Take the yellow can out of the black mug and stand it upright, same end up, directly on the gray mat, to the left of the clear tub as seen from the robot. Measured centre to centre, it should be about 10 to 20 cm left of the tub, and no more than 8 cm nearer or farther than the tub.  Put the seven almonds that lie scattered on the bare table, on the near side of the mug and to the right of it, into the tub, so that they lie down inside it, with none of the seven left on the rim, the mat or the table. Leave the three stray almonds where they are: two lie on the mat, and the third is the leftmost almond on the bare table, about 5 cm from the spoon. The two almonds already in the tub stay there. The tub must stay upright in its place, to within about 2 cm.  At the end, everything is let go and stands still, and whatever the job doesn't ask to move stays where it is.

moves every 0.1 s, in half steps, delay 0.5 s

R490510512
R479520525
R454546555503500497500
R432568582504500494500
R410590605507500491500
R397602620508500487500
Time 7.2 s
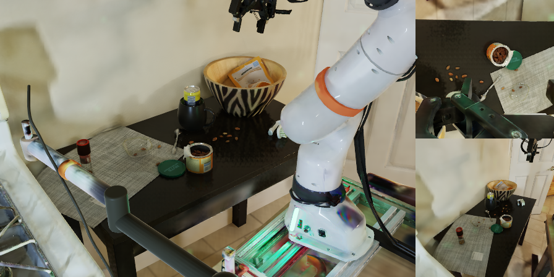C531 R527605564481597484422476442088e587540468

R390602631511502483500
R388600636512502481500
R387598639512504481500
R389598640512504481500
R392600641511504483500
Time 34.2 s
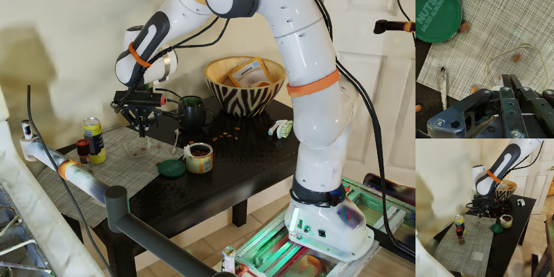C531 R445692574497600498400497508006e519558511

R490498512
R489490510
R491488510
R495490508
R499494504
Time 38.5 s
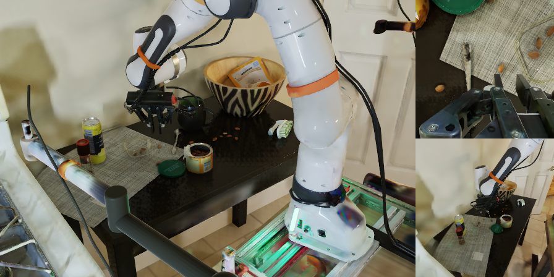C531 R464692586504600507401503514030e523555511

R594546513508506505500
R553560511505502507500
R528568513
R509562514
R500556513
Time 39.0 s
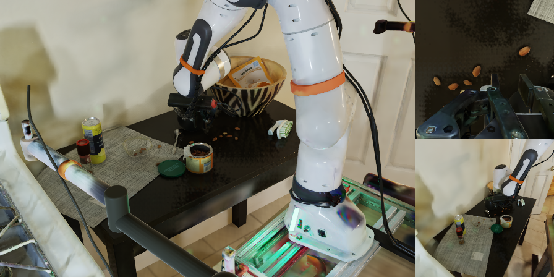C531 R500694594510597521405503530030e530550510

R496542512
R495532515501496504500
R495522515501496504500
R494518513501496504500
R493514511502496506500
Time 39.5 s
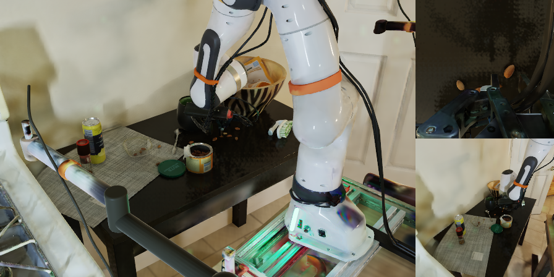C531 R506703595509597522405502532030e529552514

R493512511502496506500
R495510508502496506500
R495508508502496506500
R495506508502496506500
R495506508501496504500
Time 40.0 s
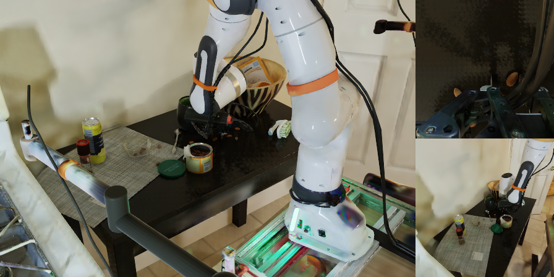C531 R506706596510597522405503532030e526555517

R498506505
R499504504
hold
hold
hold
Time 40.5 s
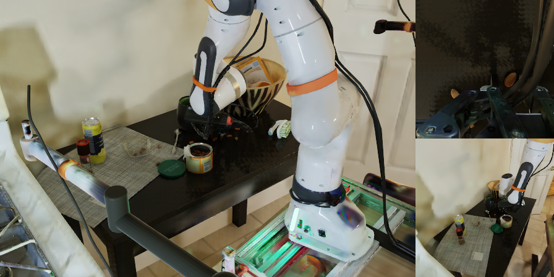C531 R506707597509597523405501531030e526556517

hold
hold
hold
R499500498498500501470
R499500498498500501470
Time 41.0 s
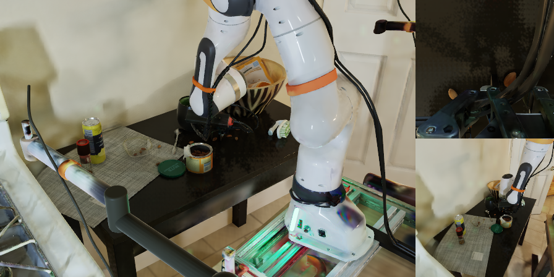C531 R506708598508597523405500530030e526556518

R499500498500500500473
R503500497500502500482
R503500497500502500489
R503500497500502500489
R503500497500500500489
R502500495
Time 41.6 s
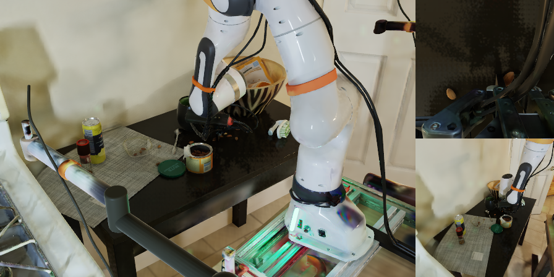C531 R505708598507597523405500530011e526556518

R503500497
R503500497
R503500497
R501480491
R500460487
R487424477
R473392467
R440390458494492500490
R412400451490486502490
R377428449483470500490
R350452456480456499490
R327468463476442498490
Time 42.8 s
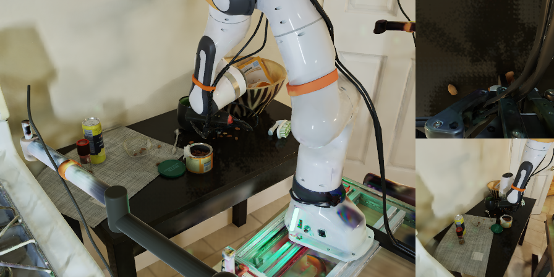C531 R503701597507597524404500529011e528553514

R316480469471434498490
R317486477471436498490
R320494484473440497490
R338508493480456497490
R352518496486468497490
